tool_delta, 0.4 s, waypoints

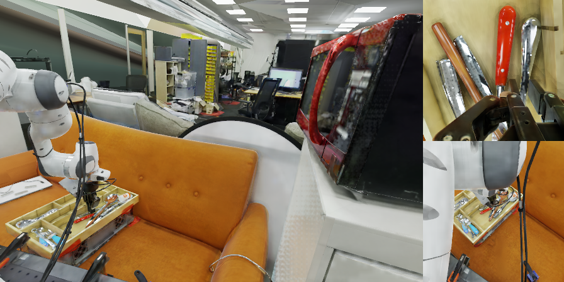R -545 704 833, -4 100 -6, -82 1 57, 17. Camera 838, 2 35 94, 100 -6 0

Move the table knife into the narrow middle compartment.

R494504508499498500501
